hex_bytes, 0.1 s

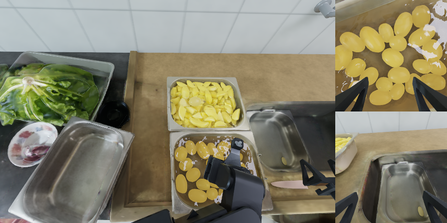R 529 507 60, -2 37 93, 100 2 1, 99. L 193 519 41, 9 96 27, 95 0 -31, 68. Camera 646, 3 90 44, 100 -4 0

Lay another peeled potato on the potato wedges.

8008008008008008000208028038397E38047F74EC
